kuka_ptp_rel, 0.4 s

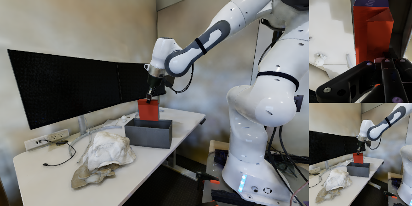R joints 15 -31 -25 -152 -32 146 0, 470 -84 283, 40 -16 -90, -22 94 -26, 3. Camera 121 523 430, 44 -87 -22, -89 -45 -3

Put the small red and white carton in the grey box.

PTP_REL {A1 -2.55, A2 9.18, A3 -1.88, A4 -3.19, A5 -3.12, A6 13.15, A7 1.44}
GRIP(0.3)
